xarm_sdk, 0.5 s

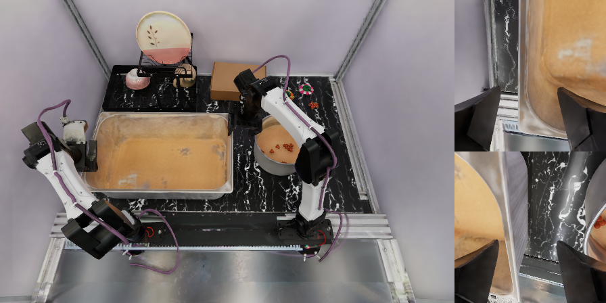R 318 -73 168, 16 25 -95, -1 -97 -26, 69. L 188 454 180, 46 13 -88, 3 -99 -13, 68. Camera -176 -18 937, 48 -1 -88, -2 -100 0
right.set_servo_cartesian([318.2, -73.2, 167.7, -164.8, -9.0, -2.9])
right.set_gripper_position(677)
left.set_servo_cartesian([187.5, 454.2, 180.4, -171.9, -27.7, -2.0])
left.set_gripper_position(673)

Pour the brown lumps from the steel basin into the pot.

right.set_servo_cartesian([290.7, -105.1, 237.4, -181.9, -20.6, 1.3])
right.set_gripper_position(676)
left.set_servo_cartesian([188.6, 430.7, 254.2, -180.3, -37.0, 0.6])
left.set_gripper_position(679)
